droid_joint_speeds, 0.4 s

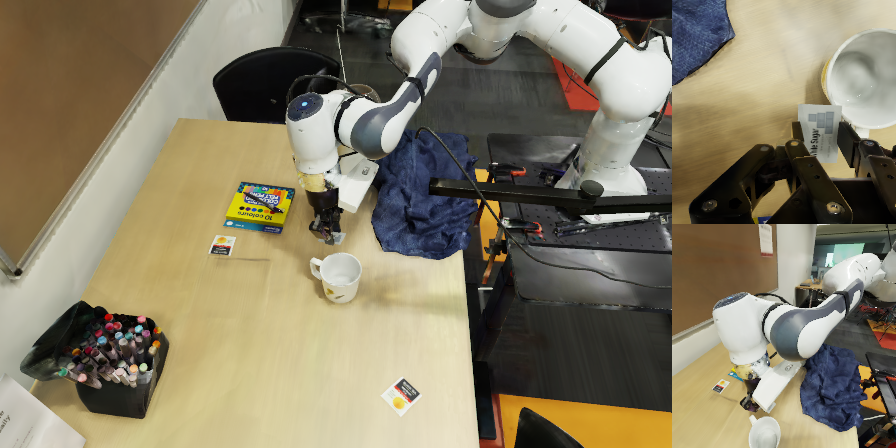R joints -36 75 72 -91 -67 104 66, 617 191 127, -15 3 -99, 31 95 -2, 35. Camera 552 933 975, 5 -67 -74, -100 -8 0

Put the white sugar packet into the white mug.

[0.07, 0.01, 0.03, -0.13, -0.12, 0.08, -0.32, 1.00]
